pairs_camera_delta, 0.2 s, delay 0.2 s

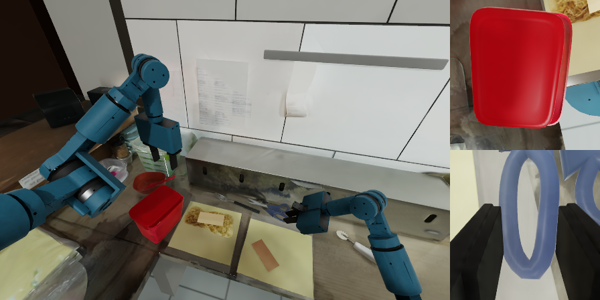R 244 258 747, -54 41 74, 47 -58 67, 23. L -200 37 648, -1 81 59, 86 31 -41, 72. Base. Camera 689, 1 -81 -58

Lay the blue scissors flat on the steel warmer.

R: position x=+0 y=-2 z=-4 grip=-23 | L: position x=+0 y=+0 z=+0 grip=-1 | base forward=+0 left=+0 turn_left=+0.0
